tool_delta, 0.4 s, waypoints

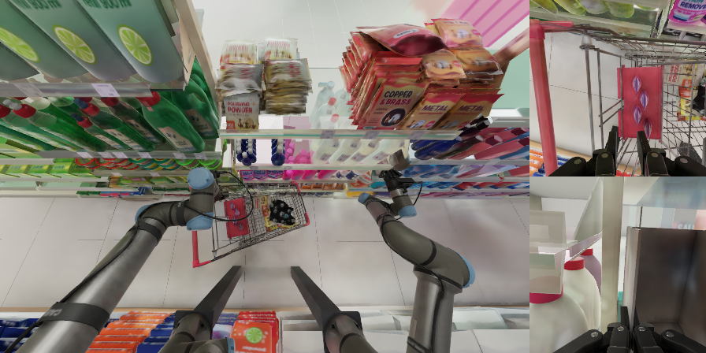R 775 874 390, 1 13 99, 100 -6 0, 3. L -245 751 145, -11 99 -2, 97 11 20, 24. Camera 1011, 0 94 34, 100 0 0

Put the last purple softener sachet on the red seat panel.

R476497508497500501497 L500500500501500501499
